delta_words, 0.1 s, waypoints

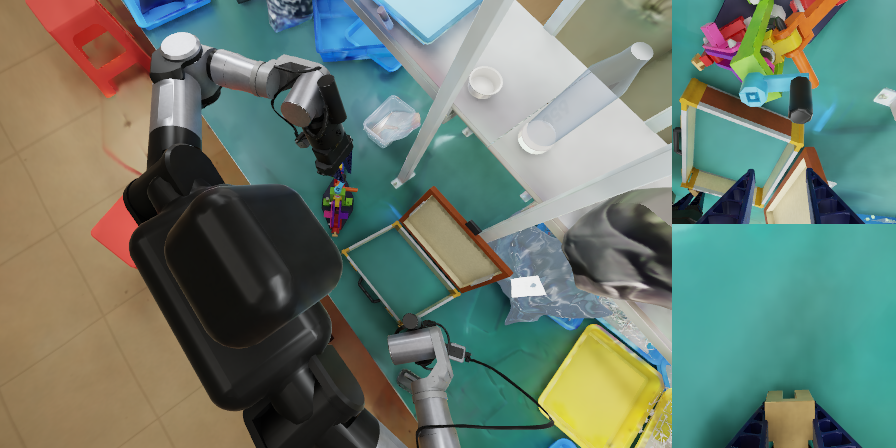R 276 1023 -135, 39 91 -11, -27 0 -96, 26. L 22 821 330, 25 94 -24, 54 7 84, 33. Camera 1044, 0 97 23, 100 0 0

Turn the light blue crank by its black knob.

R away 1 tipaway 0 close 26 L left 5 down 8 away 15 tipaway 8 cw 2 tipleft 5 open 1
